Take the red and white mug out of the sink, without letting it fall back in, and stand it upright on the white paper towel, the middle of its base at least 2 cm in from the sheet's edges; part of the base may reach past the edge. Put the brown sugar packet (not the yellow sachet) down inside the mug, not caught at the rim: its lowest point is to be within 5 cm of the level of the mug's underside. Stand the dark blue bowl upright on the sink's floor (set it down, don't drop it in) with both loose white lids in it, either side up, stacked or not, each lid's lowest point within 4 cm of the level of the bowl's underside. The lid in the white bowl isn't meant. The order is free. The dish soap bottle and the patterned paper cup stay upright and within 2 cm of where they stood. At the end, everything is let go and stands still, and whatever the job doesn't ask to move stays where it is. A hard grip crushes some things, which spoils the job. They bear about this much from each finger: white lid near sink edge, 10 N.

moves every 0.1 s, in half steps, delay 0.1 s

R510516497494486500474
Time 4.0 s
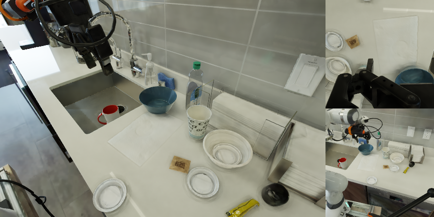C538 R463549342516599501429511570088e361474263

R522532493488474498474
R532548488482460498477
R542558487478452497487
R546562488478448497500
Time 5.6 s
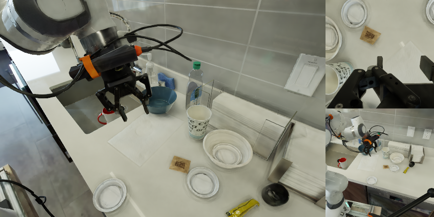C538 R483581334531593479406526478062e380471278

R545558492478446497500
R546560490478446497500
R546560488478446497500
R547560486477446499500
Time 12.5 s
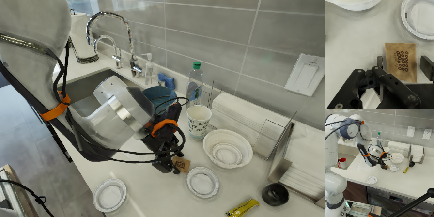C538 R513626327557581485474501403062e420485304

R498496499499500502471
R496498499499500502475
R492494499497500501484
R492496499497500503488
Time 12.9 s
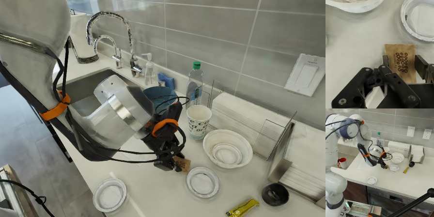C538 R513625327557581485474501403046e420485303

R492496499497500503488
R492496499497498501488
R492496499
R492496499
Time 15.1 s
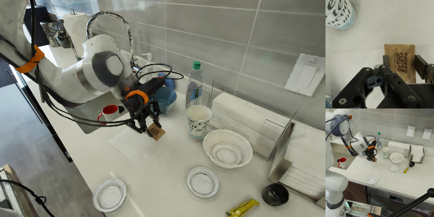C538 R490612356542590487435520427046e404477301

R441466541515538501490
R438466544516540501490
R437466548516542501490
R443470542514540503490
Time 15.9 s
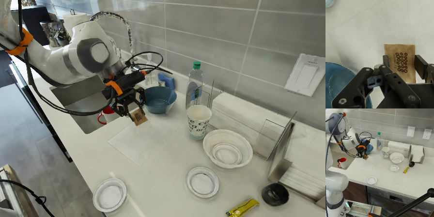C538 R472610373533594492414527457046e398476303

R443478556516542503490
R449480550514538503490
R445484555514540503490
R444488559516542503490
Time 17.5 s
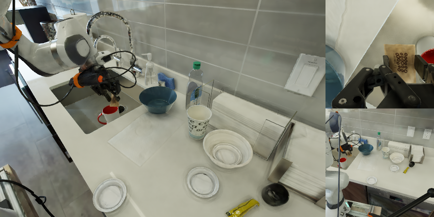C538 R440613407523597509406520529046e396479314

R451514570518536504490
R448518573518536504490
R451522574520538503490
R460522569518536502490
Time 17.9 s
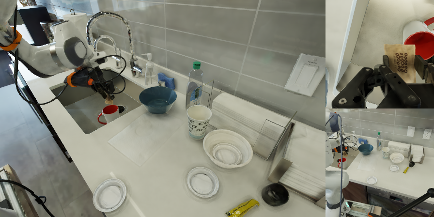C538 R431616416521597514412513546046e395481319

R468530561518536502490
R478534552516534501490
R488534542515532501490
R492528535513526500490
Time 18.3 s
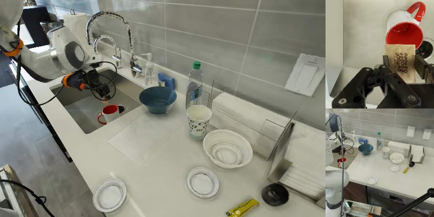C538 R425621423521596519420506560046e395484324

R499526527511522499490
R504522520510518497490
R507518517508516496490
R507516515507516498490
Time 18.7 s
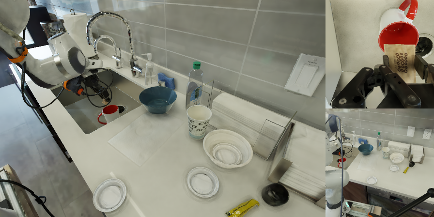C538 R424625425522595521425503566046e394487328

R506516515507514498490
R506514513507514498490
R506514513507512498490
R507508511505510498490
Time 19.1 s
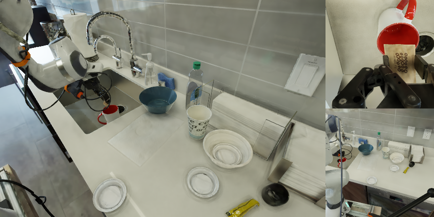C538 R423628425522595523429500570046e394488330

R507502511503508497490
R507498511501506496490
R507494511501504496490
R507494511
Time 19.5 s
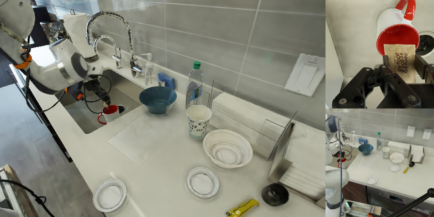C538 R423629426522595523430499571046e393489331

R508496509
R506498506
R503500503
hold
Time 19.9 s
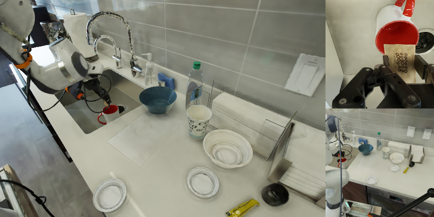C538 R424628427524594524431499572046e393489331

hold
hold
hold
hold
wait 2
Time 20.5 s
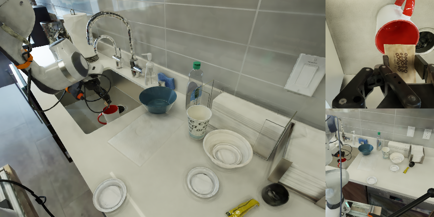C538 R424629427524594523431500573046e393490332

hold
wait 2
R498516506
R499536510
R501554511
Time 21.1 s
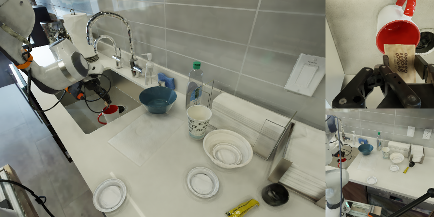C538 R424629427525594523431500572046e393491333

R500568513
R502572513
R499570515
R499554515506500502490
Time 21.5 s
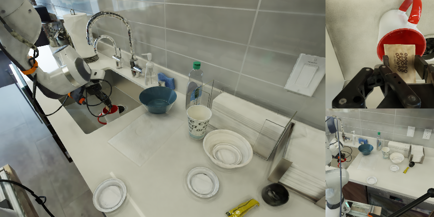C538 R424638426525595520432503573046e392495338

R499544515506498502490
R499536515508498503490
R497532514508498503490
R499528510506500502490
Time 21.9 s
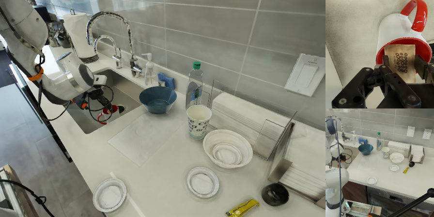C538 R425644427526594521431503573046e392499342

R497522509505500504490
R497520509505500504490
R497522508505498504490
R497522508505498504490
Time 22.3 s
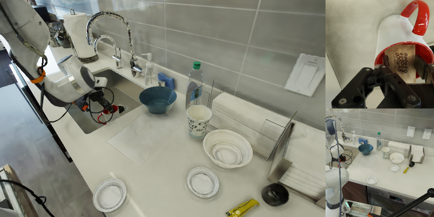C538 R424646427526594521432503573045e391501343

R497524508505498504490
R497520508506500502490
R498514506506500502490
R498510506506500502490
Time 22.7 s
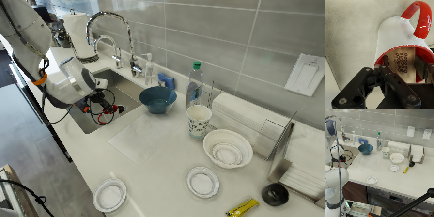C538 R425649427526594521432503573045e391502345

R498506506505498504490
R498506506505498504514
R498506506505498504500
R499506504505498504500
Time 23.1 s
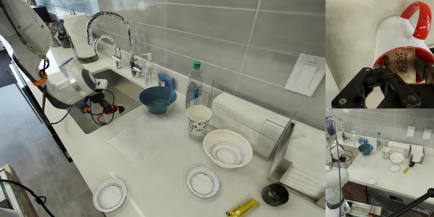C538 R424649428526594522432502573051e391503345

R499506502503500503496
R496506499
R496506499
R497506497
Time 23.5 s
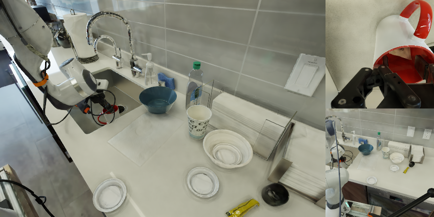C538 R424649428525594523431500573047e391503345

hold
hold
R500500500
hold
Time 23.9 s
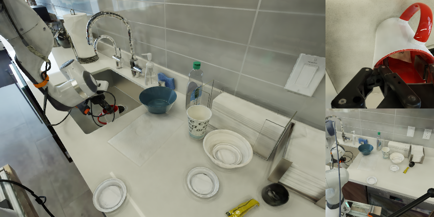C538 R424650428524594523431500573047e391504346

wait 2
R500480500500500500489
R500458500500500500489
R497422503500500500492
R492390504
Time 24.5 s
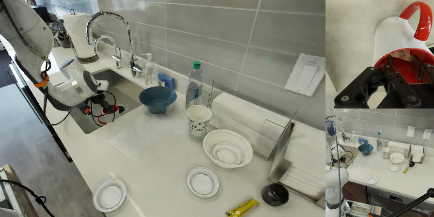C538 R424648429524594524432499573035e392502344

R475388511485498506500
R459398514472498514500
R451444513461496521500
R454486516456496525500
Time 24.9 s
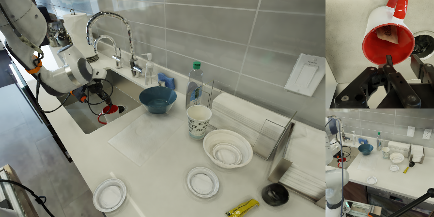C538 R421635433520596517433501575035e395497339

R467530510460494524500
R479558506465494522500
R488570504472494520500
R490568503477496518500
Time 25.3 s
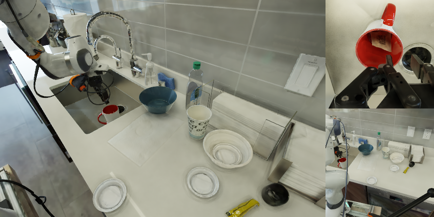C538 R418638434511599501433507574035e400500341

R490548505483496513500
R488532504488496511500
R486522504491494508500
R485516499492494506500
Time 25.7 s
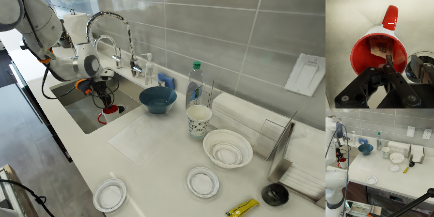C538 R418646435507600497433507574035e402507345

R486516497492494506500
R487516495492494506500
R489516496494494504500
R489514496494494504500
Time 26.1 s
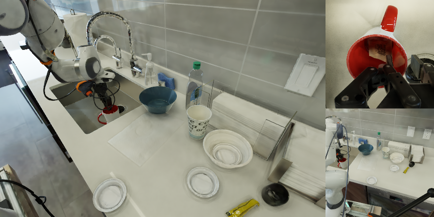C538 R418648435507600496433508574035e403509346

R488508498494494504500
R489504501494494504500
R489500501495494502500
R490498499495494502500
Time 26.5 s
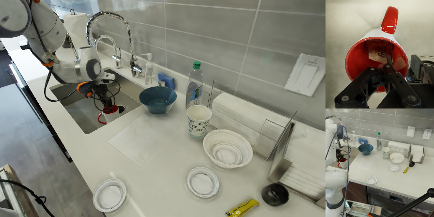C538 R418650435507600496433508574035e403510347

R490498499495494502500
R489498496495494502500
R489498496495496502500
R491498497
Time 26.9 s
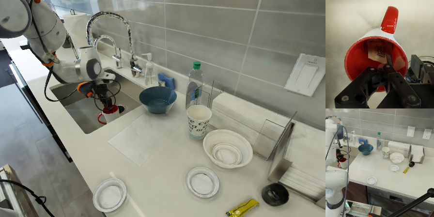C538 R417650435506600495432508573035e403510347

R494498500
hold
hold
hold
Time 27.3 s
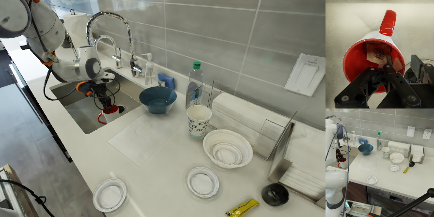C538 R416649435505600494431508572035e402510347

hold
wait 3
R503500499500500500465
R503500499500500500465
R503500499500500500468
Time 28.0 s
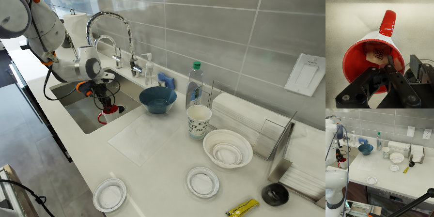C538 R416649435505600493431508572023e402510347

R503500499500500500477
R503500499500500500486
R501500498500500500494
R499502497500500500494
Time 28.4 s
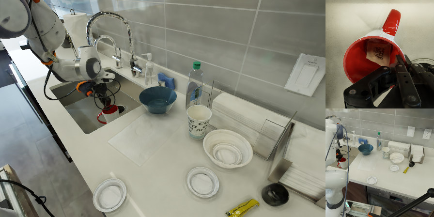C538 R417649435505600493431509572006e402510347

R499502497500500500494
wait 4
R499478497
R499454497
R499410497
R499366497
R503328491
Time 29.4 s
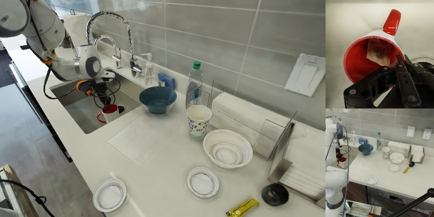C538 R417645435505600493432509573006e402507345

R502352488
R507346475
R521360444
R539360418
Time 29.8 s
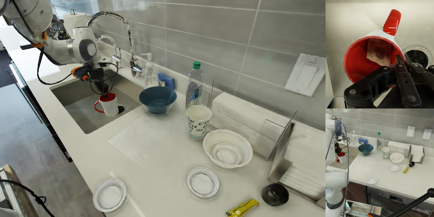C538 R418626436505600493432508573006e400498338

R554358398
R542388413
R543388407
R539388404
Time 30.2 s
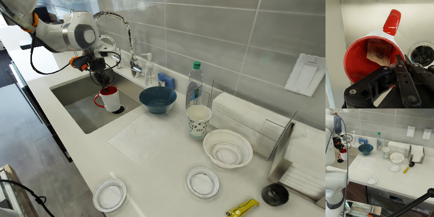C538 R427611425505600493432508573006e399488327

R545380393
R557376382
R543400407
R546404402
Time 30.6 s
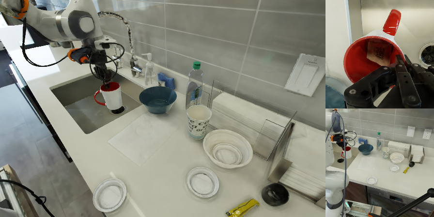C538 R435599413504600493432508573006e397481316

R543424405
R548434404
R553440402
R539450423
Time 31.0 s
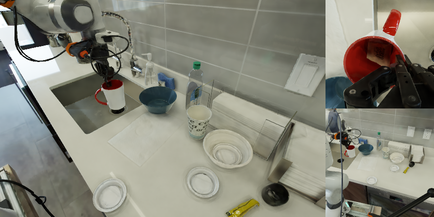C538 R442592401504600493432508572006e394476307

R537460424
R537468422
R544474414
R539476429
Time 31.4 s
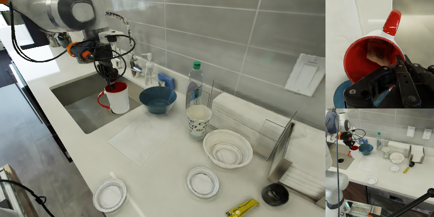C538 R448590391504600492431509572006e392474302

R543482430505500498495
R543490430506498496495
R549498426506498496495
R541496442508498494495
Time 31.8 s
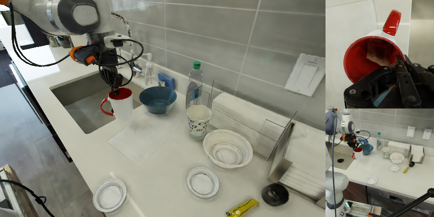C538 R455592380502600491431508572006e392473298

R544500441508498494495
R546500440509498492495
R551504433507498492495
R542498445507500492495
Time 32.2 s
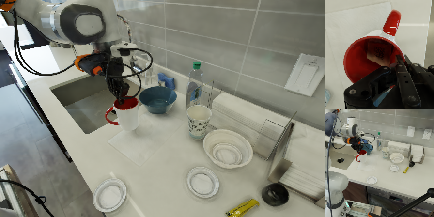C538 R461595371502600491431508572006e392473296

R535508455507500492495
R527512469505498491495
R523518476505498491495
R520514484505496491495
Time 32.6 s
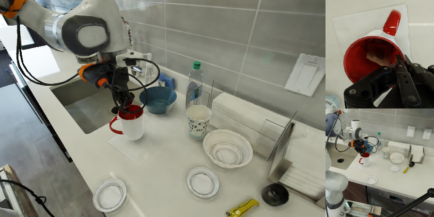C538 R464600365502600492432507573006e393473295

R520514490504496493495
R520512496503496492495
R519510500503498492495
R520508505503498491495
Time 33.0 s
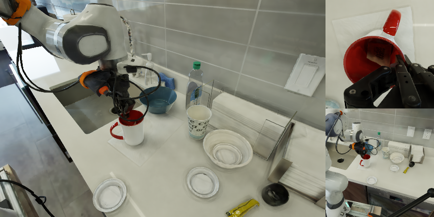C538 R464604363501600492432507573006e394473296

R520506505503498491495
R518504502503498491495
R518506502503498491495
R518510502503498491495
